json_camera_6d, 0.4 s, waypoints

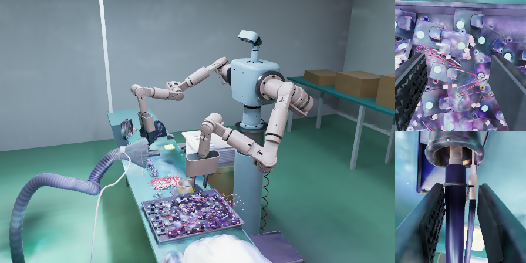R -294 58 2188, 14 90 41, -51 -29 81, 25. L 9 251 1612, -9 81 58, 94 -12 32, 48. Camera 891, 0 -94 -34
{"right": {"position": [-0.294, 0.058, 2.188], "rotation": [-0.852, 0.320, -0.415, -0.506, -0.294, 0.811], "gripper": 0.025}, "left": {"position": [0.009, 0.251, 1.612], "rotation": [-0.331, -0.571, 0.752, 0.939, -0.122, 0.321], "gripper": 0.048}}

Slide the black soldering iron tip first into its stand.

{"right": {"position": [-0.296, 0.062, 2.188], "rotation": [-0.851, 0.322, -0.416, -0.507, -0.293, 0.810], "gripper": 0.000}, "left": {"position": [0.008, 0.251, 1.612], "rotation": [-0.331, -0.571, 0.752, 0.939, -0.121, 0.321], "gripper": 0.048}}
